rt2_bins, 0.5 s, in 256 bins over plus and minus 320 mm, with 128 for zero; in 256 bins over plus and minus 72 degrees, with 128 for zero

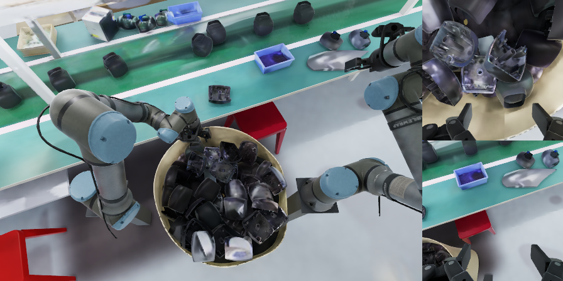R 367 -537 425, 47 0 -88, 0 -100 0, 88. L 295 70 -8, -6 -13 -99, 10 99 -13, 88. Camera -239 13 1098, 43 -1 -90, -1 -100 0

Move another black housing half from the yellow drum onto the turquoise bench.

0 128 128 128 128 128 128 0 107 138 109 113 121 90 0
